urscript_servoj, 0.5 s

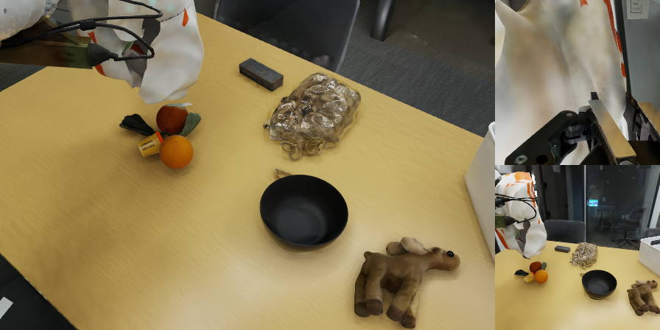R joints 45 -50 -19 -155 46 173 -58, 461 185 426, 68 65 -34, -67 74 10, 28. Camera 138 -466 735, 51 42 -75, 65 -76 1
servoj([0.7863, -0.8646, -0.3385, -2.7092, 0.7943, 3.0241, -1.0201])
rq_move(174)

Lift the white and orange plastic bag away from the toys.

servoj([0.5716, -0.5585, -0.0731, -2.4809, 0.6338, 2.8844, -0.7923])
rq_move(255)
